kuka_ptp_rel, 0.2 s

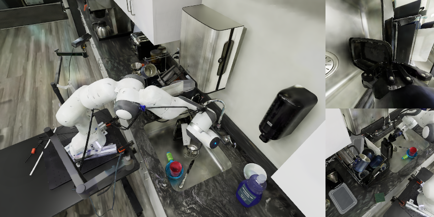R joints -49 53 13 -85 43 97 -48, 577 -199 217, 17 87 -46, 13 44 89, 12. Camera 8 -813 1172, 37 59 -71, 85 -53 0

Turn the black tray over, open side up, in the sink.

PTP_REL {A1 0.42, A2 -0.85, A3 -1.78, A4 0.30, A5 0.11, A6 -0.36, A7 9.54}
GRIP(0.3)
